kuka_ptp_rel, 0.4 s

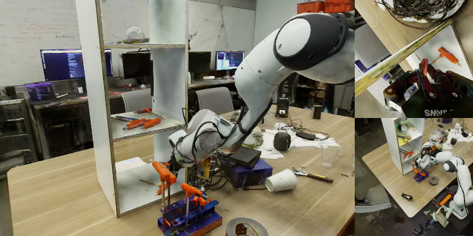R joints -22 55 20 -87 -150 165 75, 784 -37 136, 79 -12 -60, -45 56 -69, 14. Camera 80 428 596, 78 -56 -29, -58 -81 -1

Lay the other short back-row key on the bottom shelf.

PTP_REL {A1 6.29, A2 9.46, A3 -9.17, A4 14.58, A5 20.64, A6 9.54, A7 -15.32}
GRIP(0.0)
